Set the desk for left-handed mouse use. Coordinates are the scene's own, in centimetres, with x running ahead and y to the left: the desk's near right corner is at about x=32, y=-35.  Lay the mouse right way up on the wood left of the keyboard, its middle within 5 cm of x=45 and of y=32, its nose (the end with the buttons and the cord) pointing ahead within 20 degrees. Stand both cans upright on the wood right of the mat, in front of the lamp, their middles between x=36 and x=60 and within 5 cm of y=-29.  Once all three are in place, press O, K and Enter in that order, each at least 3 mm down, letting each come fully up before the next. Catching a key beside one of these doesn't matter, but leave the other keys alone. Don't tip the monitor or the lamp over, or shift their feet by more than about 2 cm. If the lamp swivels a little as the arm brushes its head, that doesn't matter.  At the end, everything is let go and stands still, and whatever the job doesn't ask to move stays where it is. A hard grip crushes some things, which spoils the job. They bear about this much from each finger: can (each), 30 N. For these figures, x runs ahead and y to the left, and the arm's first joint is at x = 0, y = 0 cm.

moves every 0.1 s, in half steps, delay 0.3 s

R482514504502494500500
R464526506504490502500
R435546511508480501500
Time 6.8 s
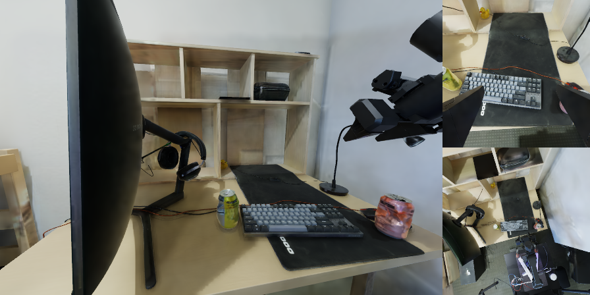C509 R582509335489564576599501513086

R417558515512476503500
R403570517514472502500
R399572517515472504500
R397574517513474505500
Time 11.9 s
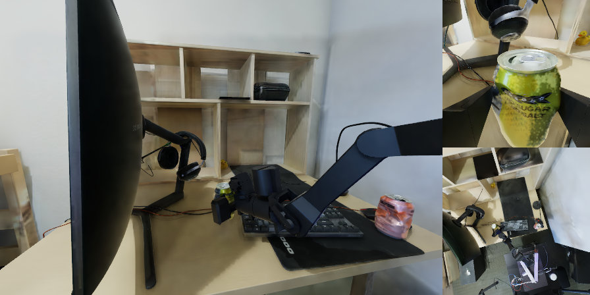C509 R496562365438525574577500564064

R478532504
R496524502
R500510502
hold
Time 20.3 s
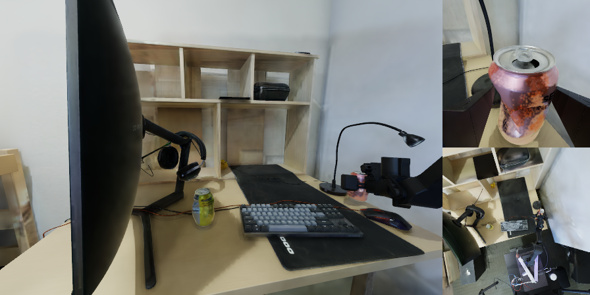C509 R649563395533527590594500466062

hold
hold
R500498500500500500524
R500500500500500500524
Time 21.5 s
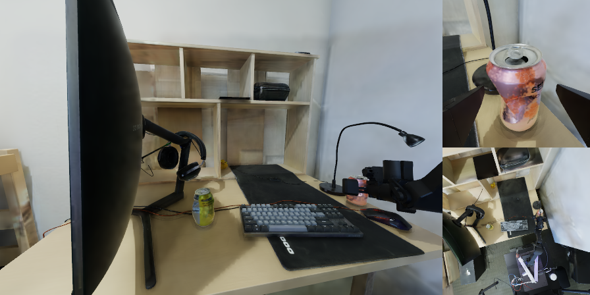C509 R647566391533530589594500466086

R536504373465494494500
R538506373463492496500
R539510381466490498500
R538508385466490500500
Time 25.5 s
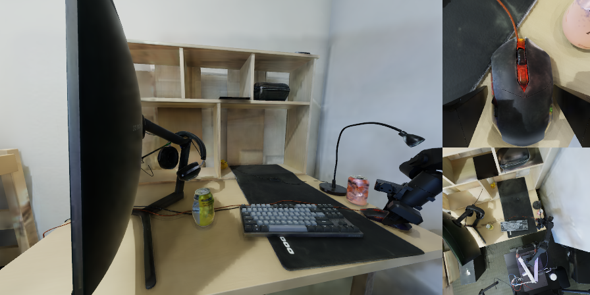C509 R644584365474591531576500565071

R500500500500500500490
R498502500500500500495
R500500500500500500495
R506484483502512500495
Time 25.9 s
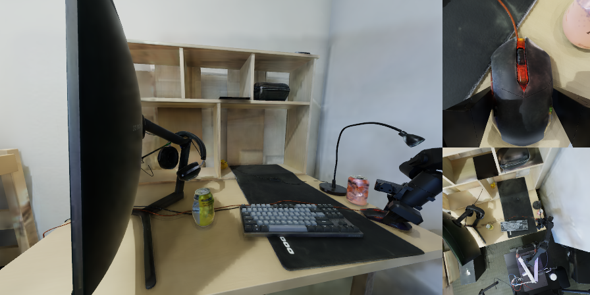C509 R644584365474591531576500565060

R513470468504522502505
R515456450508536503500
R514448440512546503500
R490462449516548500500
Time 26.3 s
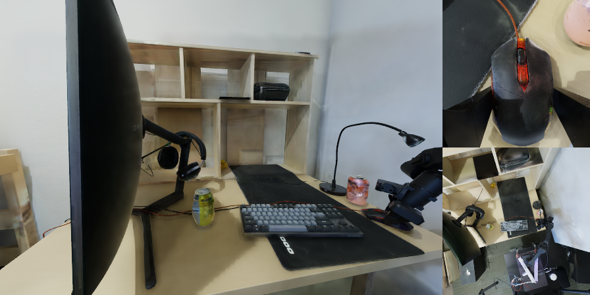C509 R644582363475591532579500561060

R472478461516546496500
R456490469518542496500
R453490471520542498500
R453490471525540503500
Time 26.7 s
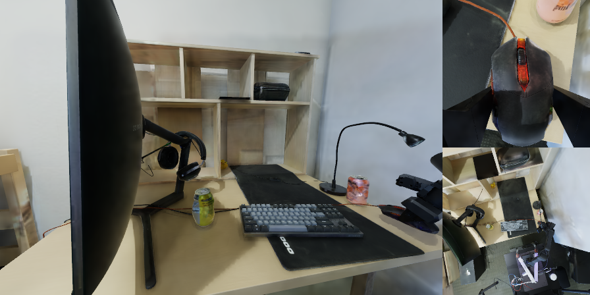C509 R645574352487588546594496535060

R453490471527538505500
R447490474527538507500
R441492474523538512500
R425494478514534517500
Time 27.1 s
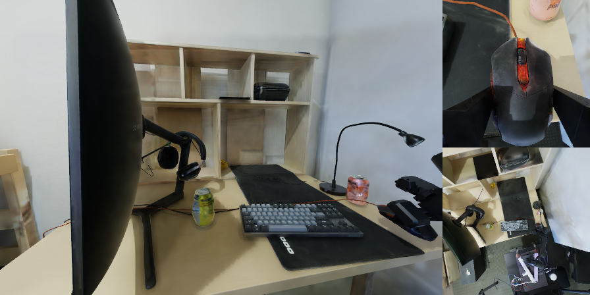C509 R635572346502581559600493506060

R413496481504530520500
R404498486490526515500
R400498489481522512500
R399496493483520508500
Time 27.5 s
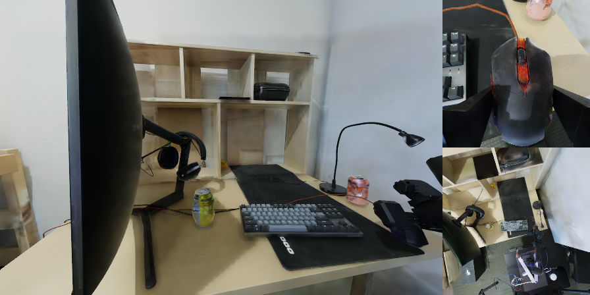C509 R622571342512574567598501481060

R399498493484518504500
R393498494486516502500
R386498492488514501500
R374500488486514504500
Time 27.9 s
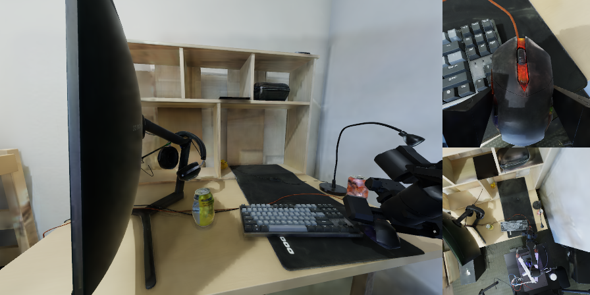C509 R602570339516582556594504466060

R364500489487512507500
R362500487487512507500
R362502487487512507500
R366500489489508505500
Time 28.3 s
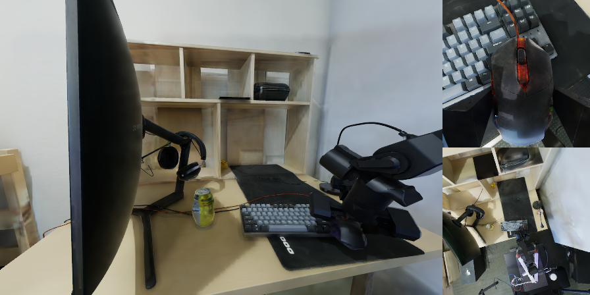C509 R579570337520587545590501457060

R366500491490506503500
R373502494494500501500
R377502497
R381504499500496500500
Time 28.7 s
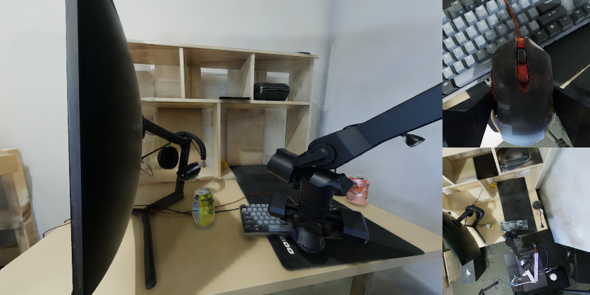C509 R552571334520591536587500450060

R383504501500492500500
R392510504500488500500
R400514507500484502500
R421524513502476502500
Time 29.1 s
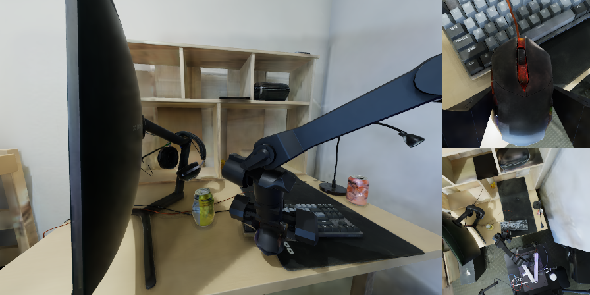C509 R527572334520592534588499452060

R437532515502470500500
R457530515502472498500
R467526514502474500500
R479518512500478500500
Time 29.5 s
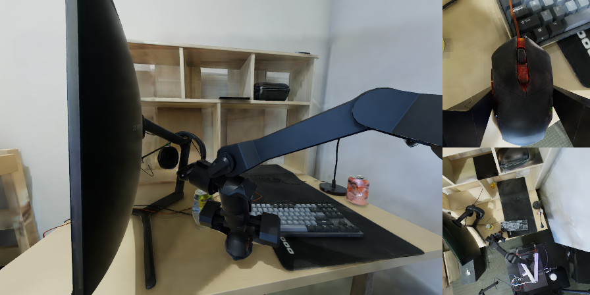C509 R509576335515592537593499464060

R487514509500480500500
R493508509500484500500
R495508509502486500500
R497506508502486500500
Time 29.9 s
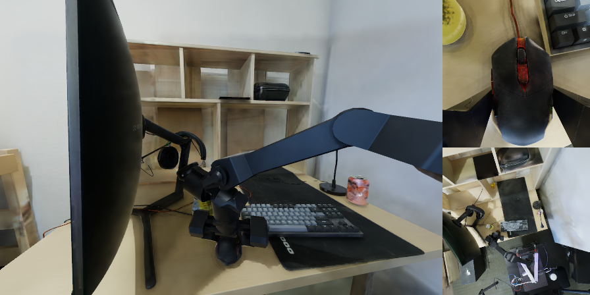C509 R503581337509592539598499481060

R497506506500486500500
R497504508500486500500
R497504508502486500500
R498502504502492500500
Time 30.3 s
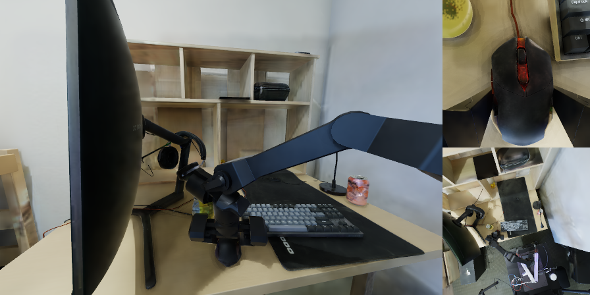C509 R502583339505592540600499491060

hold
hold
hold
hold
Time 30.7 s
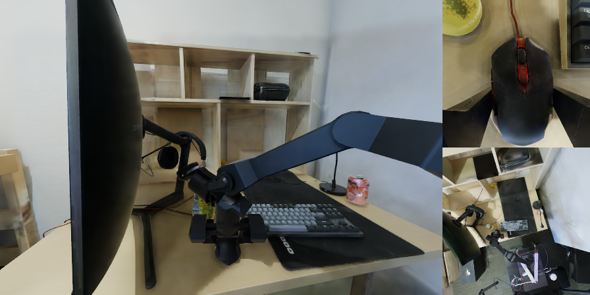C509 R502584340501591541600499499060

R500500500500500500526
R500500500500500500526
R500500500500500500517
hold
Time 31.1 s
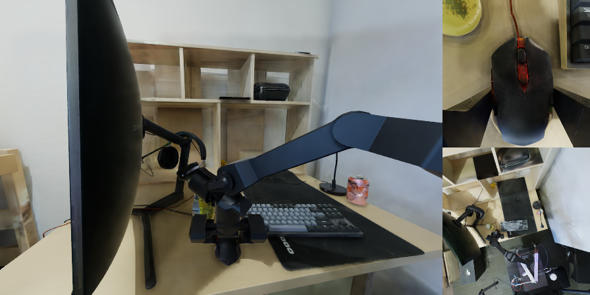C509 R502584340502591541600499498064

R501480490
R500458482
R497434476503492506500
R495420474507486511500
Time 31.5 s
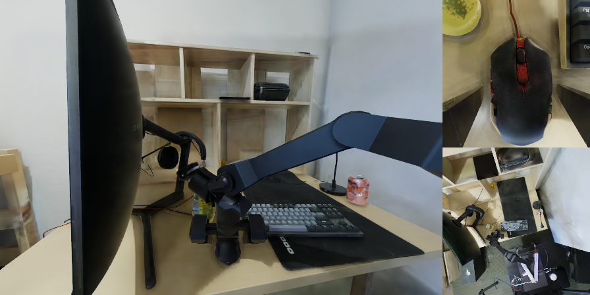C509 R502583340502591540600499498086

R493440493514474517500
R491462511521464522500
R492476519526460521500
R492476519530462521500
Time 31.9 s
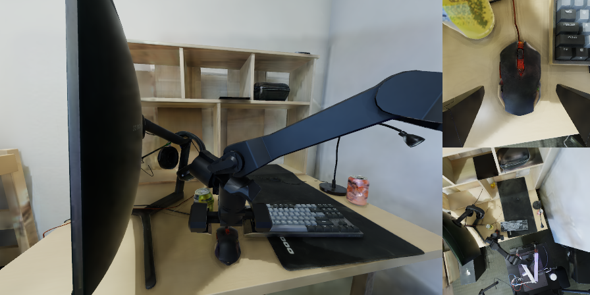C509 R502571336494590543600504505086

R488474521536462520500
R491476525538464518500
R492480533544466515500
R490482537548468513500
